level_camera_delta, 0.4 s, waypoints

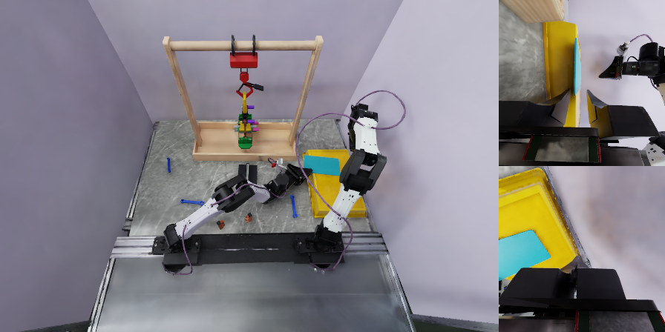R 517 795 551, 50 86 3, 85 -48 -22, 0. L 291 895 518, 73 1 69, 2 -100 -1, 37. Camera 968, 0 85 53, 100 0 0

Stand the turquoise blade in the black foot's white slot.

R500500500500500499501 L503505509499501502499
